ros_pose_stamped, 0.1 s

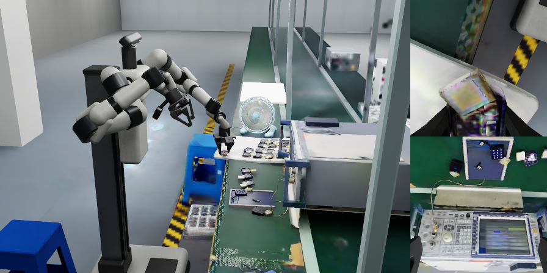R 274 -244 338, 56 0 -83, -2 100 -1, 89. L 379 210 28, -1 0 -100, -95 -30 1, 39. Camera 480 -1756 828, -9 93 -34, 100 10 0
right_pose: {position: {x: 0.2742, y: -0.2435, z: 0.3376}, orientation: {x: -0.012, y: 0.956, z: -0.003, w: 0.293}}
right_gripper: {position: 0.0894}
left_pose: {position: {x: 0.3795, y: 0.2095, z: 0.0282}, orientation: {x: 0.807, y: -0.590, z: -0.002, w: 0.003}}
left_gripper: {position: 0.0387}

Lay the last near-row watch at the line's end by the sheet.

left_pose: {position: {x: 0.3890, y: 0.2045, z: 0.0679}, orientation: {x: 0.807, y: -0.590, z: -0.003, w: 0.002}}
left_gripper: {position: 0.0284}
